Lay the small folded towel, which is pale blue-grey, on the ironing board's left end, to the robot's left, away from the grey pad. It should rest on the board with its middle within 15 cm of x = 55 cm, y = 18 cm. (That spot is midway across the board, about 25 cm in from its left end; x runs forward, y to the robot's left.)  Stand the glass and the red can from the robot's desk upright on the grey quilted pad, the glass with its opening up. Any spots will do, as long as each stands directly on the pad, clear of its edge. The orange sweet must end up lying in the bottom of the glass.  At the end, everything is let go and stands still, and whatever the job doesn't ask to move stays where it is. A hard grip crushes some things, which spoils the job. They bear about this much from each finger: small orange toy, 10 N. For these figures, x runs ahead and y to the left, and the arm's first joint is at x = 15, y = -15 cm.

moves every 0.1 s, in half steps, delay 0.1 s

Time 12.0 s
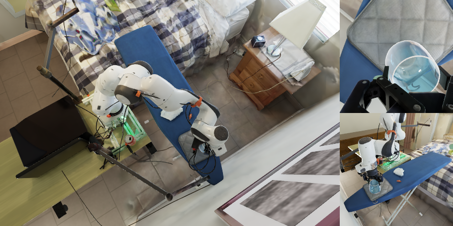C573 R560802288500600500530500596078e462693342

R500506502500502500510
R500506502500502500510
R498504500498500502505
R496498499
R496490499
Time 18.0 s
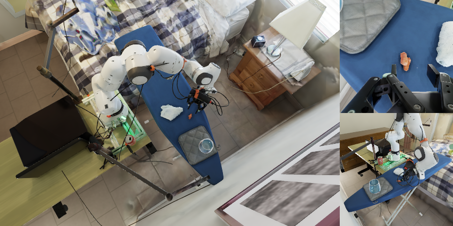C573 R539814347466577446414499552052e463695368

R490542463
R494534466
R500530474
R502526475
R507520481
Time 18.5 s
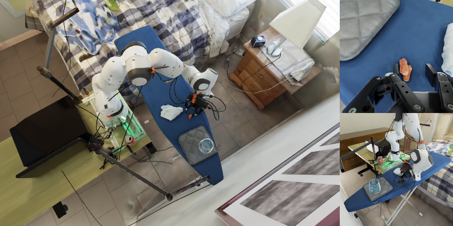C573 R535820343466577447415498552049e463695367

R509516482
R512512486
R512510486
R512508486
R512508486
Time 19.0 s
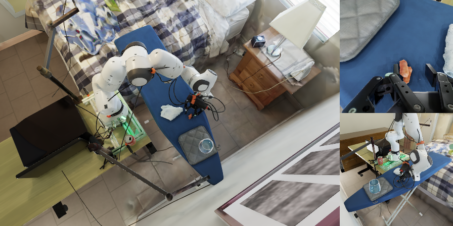C573 R535821342466577447414498552049e463695367

R510508490
R509508494
R508504499
R508500501
R506498501
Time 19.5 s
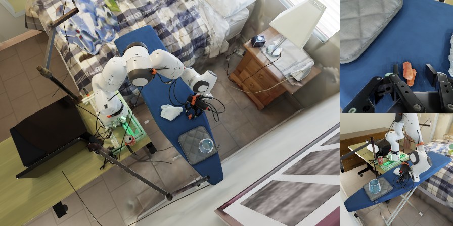C573 R536822340466576445414499551049e464696367

R504496501
hold
hold
hold
R496498501
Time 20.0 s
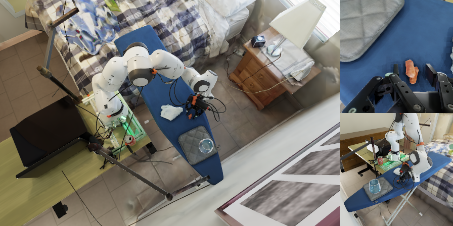C573 R537822340467577445414500551049e464697367

R496498501
R496498501
R496498501
R496498501
R496498501
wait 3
R500500502500500500471
R500500502500500500471
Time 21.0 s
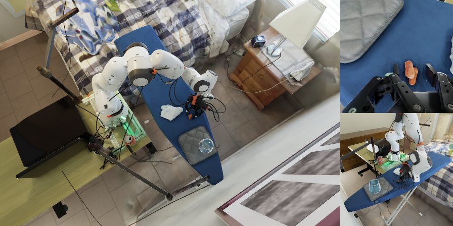C573 R536822340466576445414500552048e464697367

R500500502500500500474
R500500500500500500484
R500500500500500500494
hold
hold
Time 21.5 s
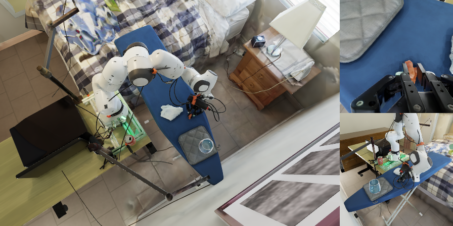C573 R536822340466576445414500551020e464697367

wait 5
R500488500
R500476500
R504452489506500497500
R509430480511502494500
R517406455520502488500
R523390431530504485500
R529390408539504481500
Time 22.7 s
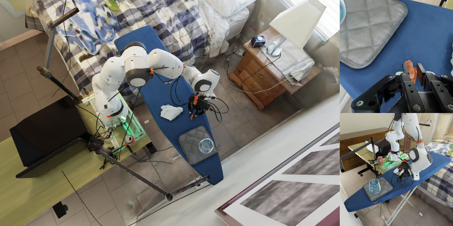C573 R540813337468578447415502553020e461693364

R533396397547504476500
R540408392552504471500
R544416391553504468500
R548424390551504467500
R556426391549502465500
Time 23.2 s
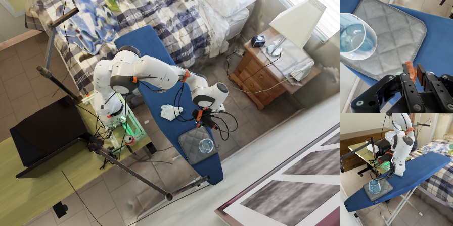C573 R547794315478593471420499559020e453685352

R561434392543500466500
R565442393537500469500
R561462406528498473500
R559484417521498478500
R547512445516496485500
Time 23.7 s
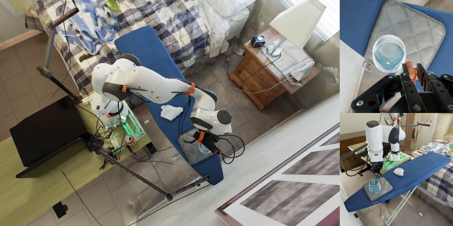C573 R554782295494600495423499563020e451685342

R541530467510496490500
R531528482507494493500
R527518491505494493500
R523506494503494491500
R521500494503494491500
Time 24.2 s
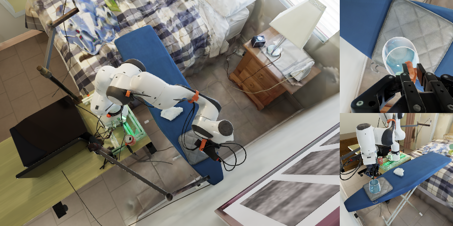C573 R557786290496600499423497564020e454688339

R519498495503494491500
R517498495503494491500
R513500494503496493500
R509502494
R505502495
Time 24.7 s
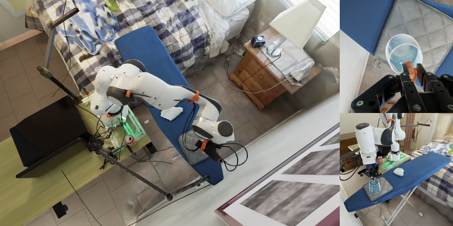C573 R560785289499600500422499562020e455688339

R504502499
R502502502
hold
hold
hold
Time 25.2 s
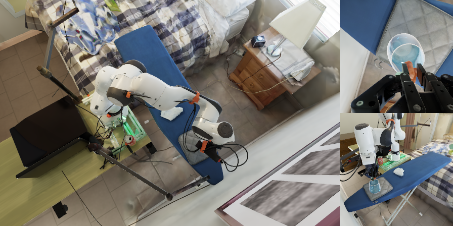C573 R560785289500600501421499562020e455689338

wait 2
R498510498
R497520496
R499542494
R497562494
R495574497
R494578499
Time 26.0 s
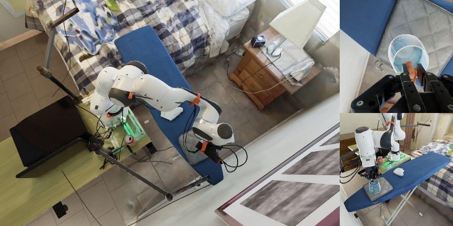C573 R561790288500600500422500562020e457690338

R492564503
R492550503
R493534505
R491526506
R491516506
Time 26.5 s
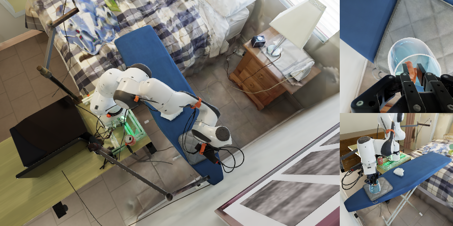C573 R561802288499600500422499562020e460693337

R490510504
R490504504
R490502504
R491502506
R491502506
R491502506
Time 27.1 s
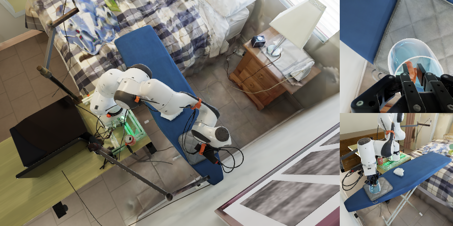C573 R561803287499600500422499562020e461694337

R491500506
R493496505
R492494503
R494494503
R496494503
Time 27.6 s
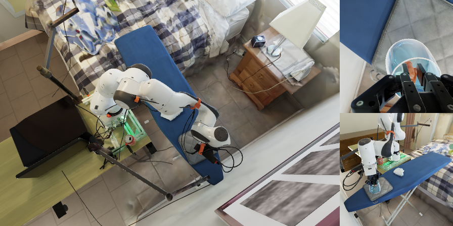C573 R560804288499600501421499562020e460693337

R498496500
hold
hold
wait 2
R502502500498500500505
R502502500498500500505
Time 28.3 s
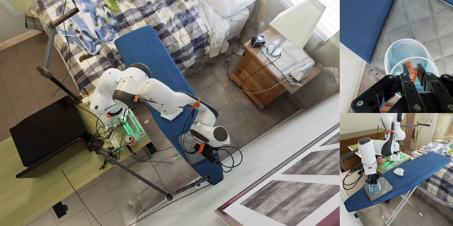C573 R560803288500600501421499562021e460692337

hold
hold
hold
hold
hold
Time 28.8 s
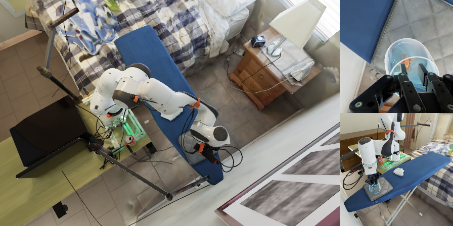C573 R560803288500600501421500562025e460692337

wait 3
R500488498
R499474496
R499448496
R497422496
R476412500498508502500
R452412502499514506500
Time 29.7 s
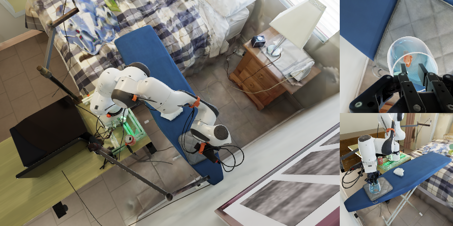C573 R561797288502600499421502561025e457690338

R408430506497524509500
R370450512496532511500
R337474518494540513500
R319486523494546513500
R312496526494550513500
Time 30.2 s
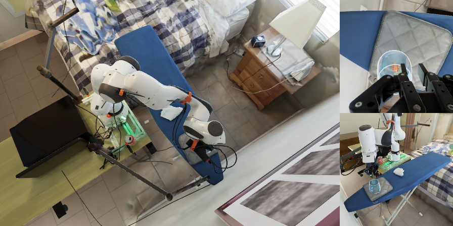C573 R546789287497600496431501572025e446683340

R312500528494554511500
R316504526494558511500
R320506525492560512500
R322506525492562512500
R322506525494564513500
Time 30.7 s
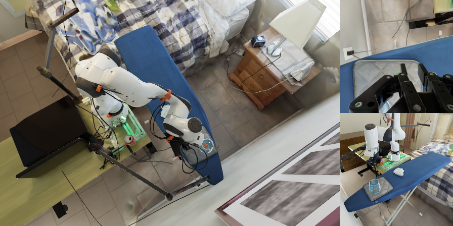C573 R514791290485599494458499591025e427674343

R319504523496566515500
R319500519497566517500
R318498517497564517500
R320498517499562516500
R323498518501560516500
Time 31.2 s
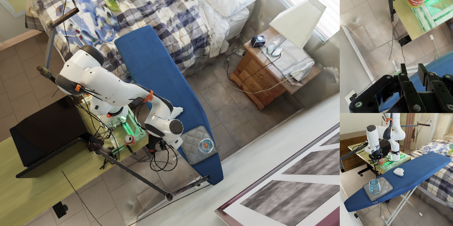C573 R483795293473596499495499600025e409672344

R325498518500558514500
R328498517500554514500
R330498517502548512500
R351498518501540508500
R369496516501534506500
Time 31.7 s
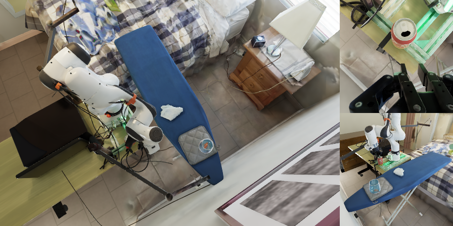C573 R452798295465593510527499596025e394672348

R403492515501524504500
R427490511498518502500
R454486506498514502500
R470486503498510502500
R480484501498508502500
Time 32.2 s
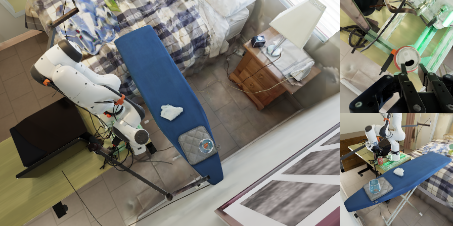C573 R438799297465593515537499593025e383675354

R484486499499508504500
R484486499499508504500
R483486497501506504500
R487486496
R493488495
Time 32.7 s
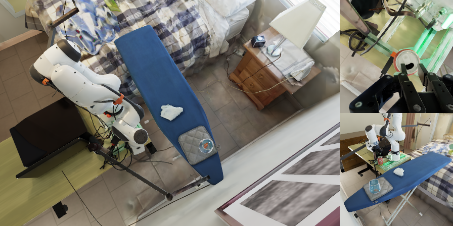C573 R436799297464592515538500592025e382675354

R497490494
R501494496
R501498496
hold
hold
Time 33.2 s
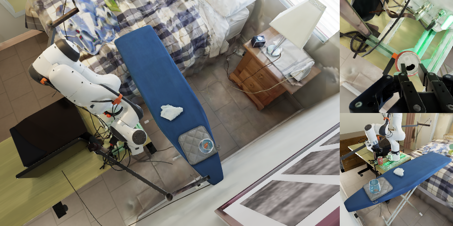C573 R436797297465592516540500592025e381676355

hold
R498508500500500502540
R496514503500500502540
R491522506500500500540
R490530510500500500540
R486544513500500500540
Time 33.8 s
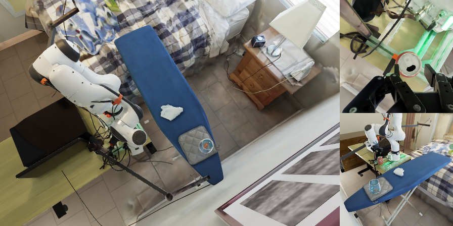C573 R435798297464592516540500592051e381675355

R486554515498500498531
R492562512497500496522
R493568509497500496513
R499568506
R503570504
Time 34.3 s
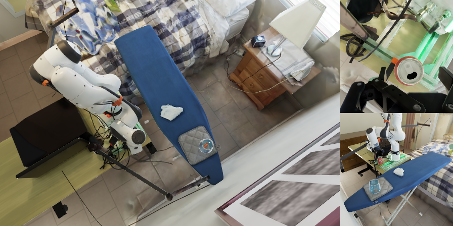C573 R432805299463592516540500592087e383675353

R504568501
R506568499
R506562499
R506556499
R506546501
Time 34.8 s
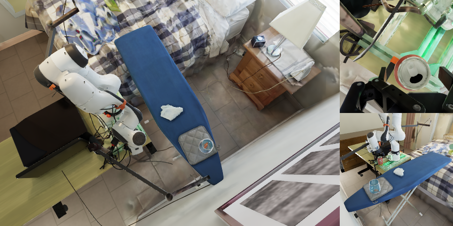C573 R432814299464592516540500592087e391673349

R506540501
R509528503
R509522503
R509516505
R509512505
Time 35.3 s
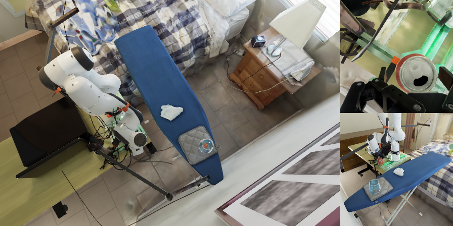C573 R432819298463591516540500592087e397672346

R509512505
R509510505
R507510505
R505508505
R503506504
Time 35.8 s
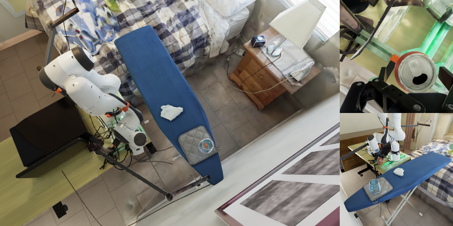C573 R433820298464592515540500592087e397672345

hold
hold
hold
hold
R500498498500500500460
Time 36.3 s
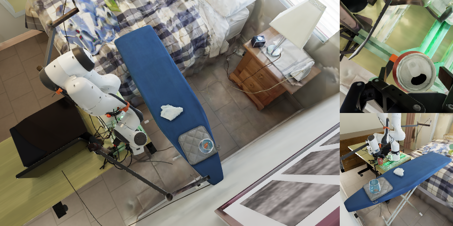C573 R433820299464592515540500592087e398672345

R500498498500500500460
R500498498500500500460
R500498498500500500460
R500498498500500500460
R500498500500500500460
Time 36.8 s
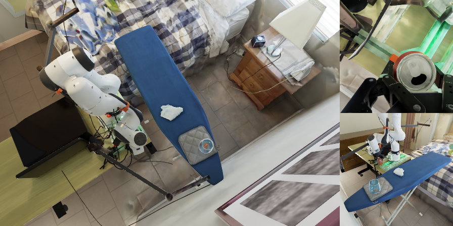C573 R433820299464592515540500592064e397672345

R500498500500500500460
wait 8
R500486500
R500472500
R500444500
R498418500
R516406499
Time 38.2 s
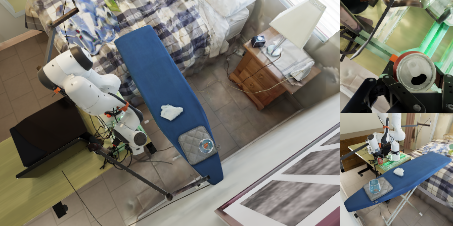C573 R433817299464592516540500592064e395672346

R535402500
R574412504
R607424508
R638440511
R656454508505500505490
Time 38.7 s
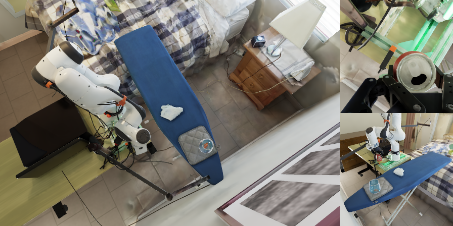C573 R443802297467593513540501592064e387674350

R663468504505500507490
R666480500506500511490
R670488497506500511490
R672494495506500511490
R674496496506502511490
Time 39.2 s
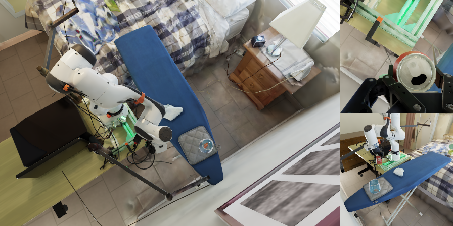C573 R472794298469594513539500592064e405672345

R674496496506502511490
R676496498506500511490
R679496500506500509490
R681502501506500509490
R681508503506500509490
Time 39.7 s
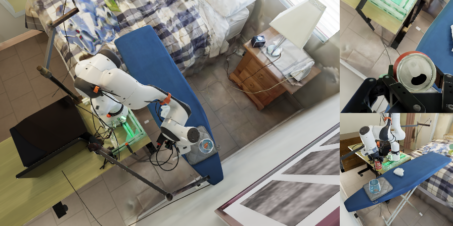C573 R502791296467594513539501592064e430676342

R671522503505500507490
R661536505505500507490
R625554507505500507490
R595566508505502507490
R559568510507502507490
